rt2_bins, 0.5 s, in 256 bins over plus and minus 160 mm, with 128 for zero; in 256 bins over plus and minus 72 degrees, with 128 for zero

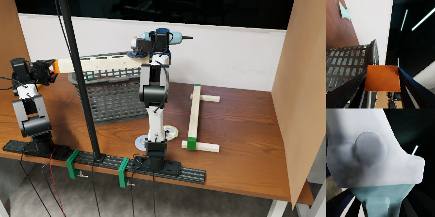R 446 -143 405, 90 44 2, -1 -1 100, 62. L 266 285 305, 95 -30 0, 1 1 100, 54. Camera -777 -413 853, 81 14 -56, 18 -98 1

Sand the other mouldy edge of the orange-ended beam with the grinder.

0 106 186 126 125 127 128 200 128 128 128 128 128 128 218
